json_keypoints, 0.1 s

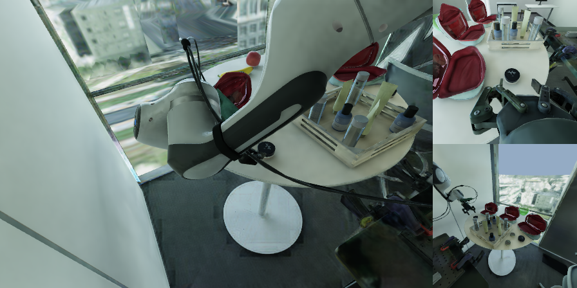R 497 304 59, -1 -81 -59, -100 1 0, 78. Camera 146 562 500, 67 -26 -70, -43 -90 -8
{"arm": {"points": [499.0, 401.6, 129.1, 546.5, 303.8, 58.5, 448.4, 305.2, 58.8]}}

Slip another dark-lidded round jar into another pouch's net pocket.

{"arm": {"points": [500.2, 402.3, 116.1, 550.0, 304.4, 47.5, 452.7, 303.2, 47.6]}}
